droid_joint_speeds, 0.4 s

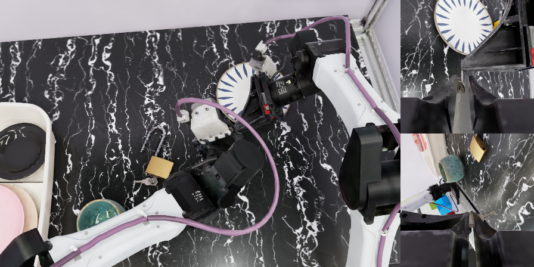R joints 3 129 107 -70 -60 -2, 387 -138 147, -6 86 -50, 4 -50 -86, 5. L joints -60 116 86 -5 -41 -58, 355 -121 157, 88 -20 -43, 4 -87 48, 17. Camera 55 -33 847, 41 -2 -91, -9 -100 -1

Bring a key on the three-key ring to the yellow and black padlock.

[0.00, 0.00, 0.00, 0.00, 0.01, 0.00, 1.00, 0.00, 0.01, 0.00, -0.02, -0.02, -0.02, 1.00]
